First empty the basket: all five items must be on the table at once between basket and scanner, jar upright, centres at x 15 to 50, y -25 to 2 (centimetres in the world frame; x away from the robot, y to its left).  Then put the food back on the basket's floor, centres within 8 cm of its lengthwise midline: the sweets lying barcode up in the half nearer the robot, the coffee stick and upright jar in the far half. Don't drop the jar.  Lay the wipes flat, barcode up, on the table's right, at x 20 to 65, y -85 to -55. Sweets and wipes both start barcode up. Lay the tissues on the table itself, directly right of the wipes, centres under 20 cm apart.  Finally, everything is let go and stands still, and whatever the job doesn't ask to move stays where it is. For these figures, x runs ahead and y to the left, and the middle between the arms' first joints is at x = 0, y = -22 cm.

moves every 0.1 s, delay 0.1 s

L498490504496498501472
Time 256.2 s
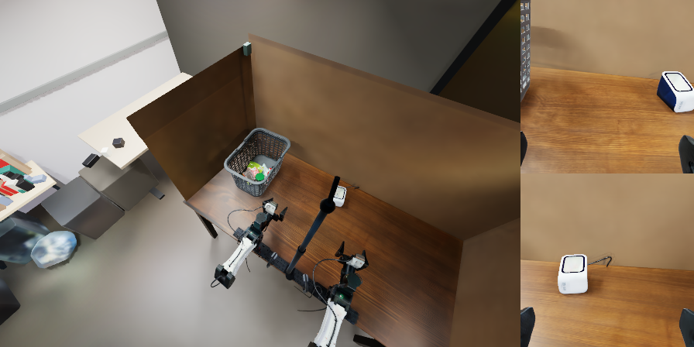C555 R622770315542499591591502458104 L530775379563506578578490438103

L495479508491495502472
L492460515486491503487
L488441522485486501500
L487436529484483501500
L486437533483481500500
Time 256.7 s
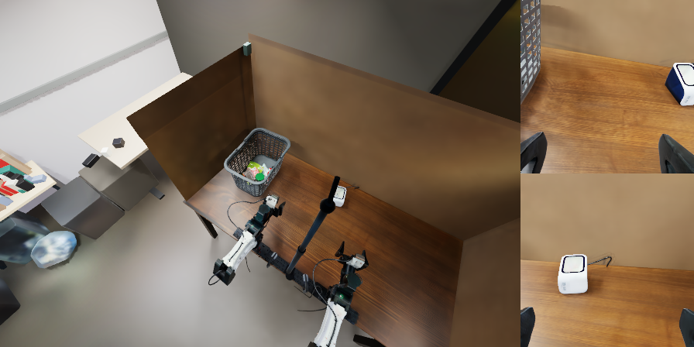C555 R622770315542499591591502458104 L528764384554529579584485448076

L485442536484480500500
L485445538484480500500
L483452541484479500500
L482456543484478500500
L478466547482477500500
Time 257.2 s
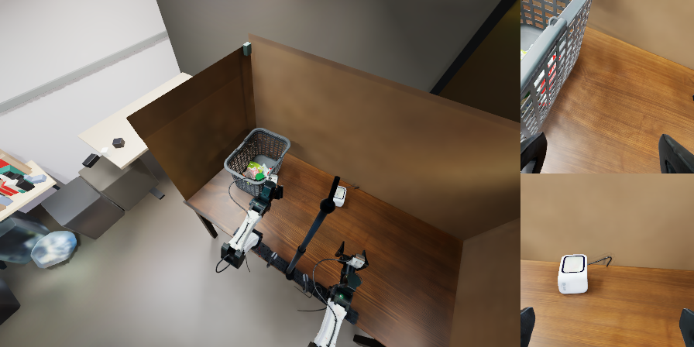C555 R622770315542499591591502458104 L522747398531556577595481476076

L476473550482476500500
L472483552482475500500
L470490553481475500500
L468498554482475499500
L468503556484475499500
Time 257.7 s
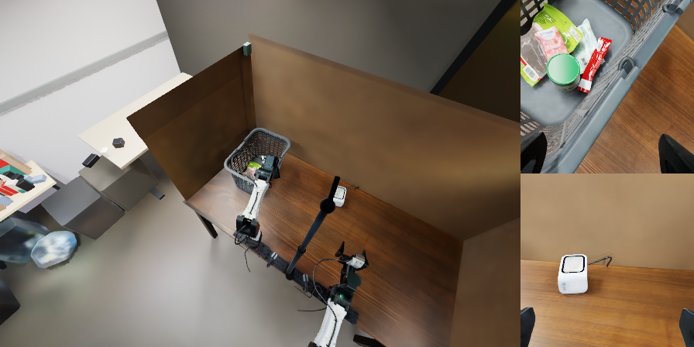C555 R622770315542499591591502458104 L512745417506582557598484513076

L467517554483475500500
L466527553483475500500
L467540548484475501500
L468548544486476502500
L475553535490480504500
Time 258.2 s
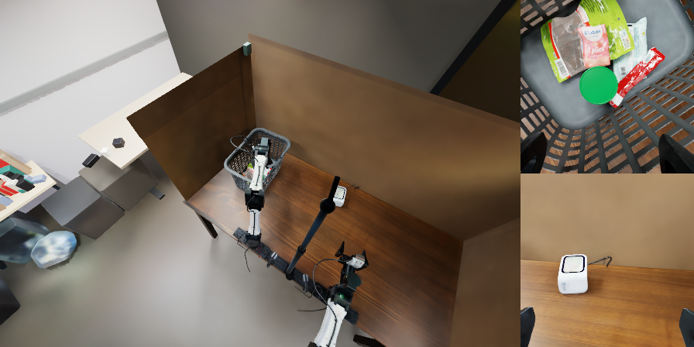C555 R622770315542499591591502458104 L499760437491595529589495545076

L479554529494485505500
L485540521499490504500
L486532512499494503500
L489521506499496502500
L491512503499496502500
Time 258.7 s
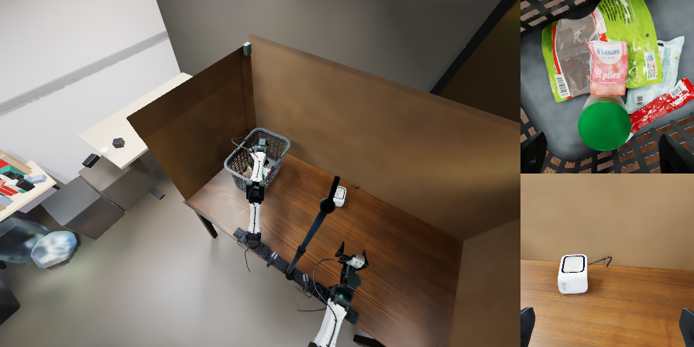C555 R622770315542499591591502458104 L495775444485596524584500554076

L493506503500497502500
L494505503500497502500
L494505503500497502500
L494505503
L495505503
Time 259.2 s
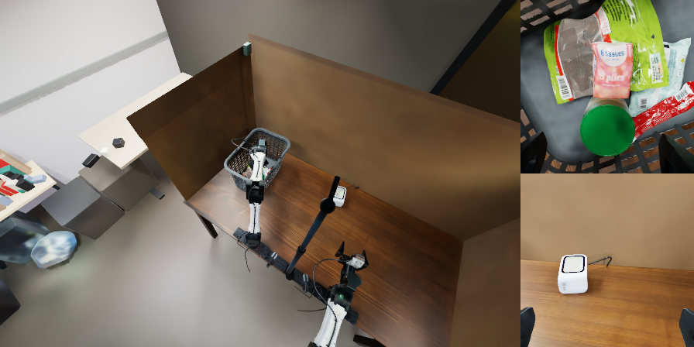C555 R622770315542499591591502458104 L494775444484596524584500555076

L496506501
L498505501
L499503500
hold
hold
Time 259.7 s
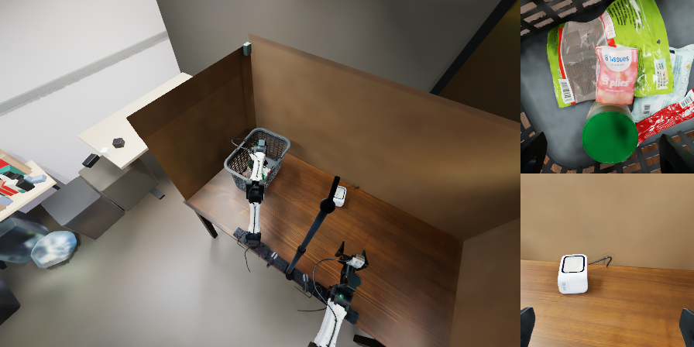C555 R622770315542499591591502458104 L493777445482596523583502556076

hold
L499513506
L498527512499500499500
L497537514498499500500
L497540513497499500500
L497539511
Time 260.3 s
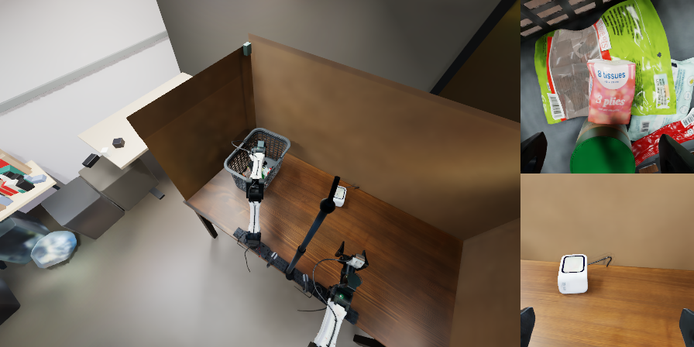C555 R622770315542499591591502458104 L492787450482596523582501558076

L495538510
L495533507
L496528504
L498518502
L500510501
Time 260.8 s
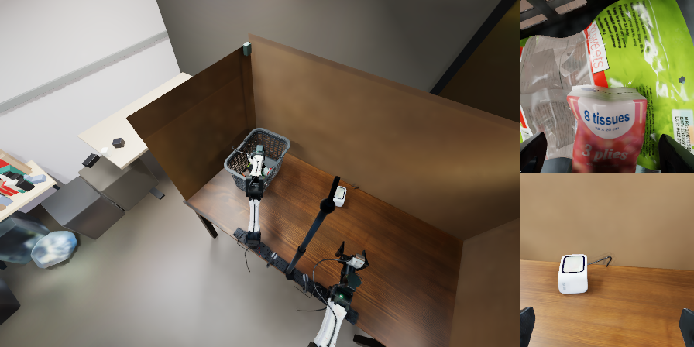C555 R622770315542499591591502458104 L490800454481596522581502559076

L501505500500502499495
L501503500500503499495
L501502499500503499490
L502499500500503499490
L503498500500503499490
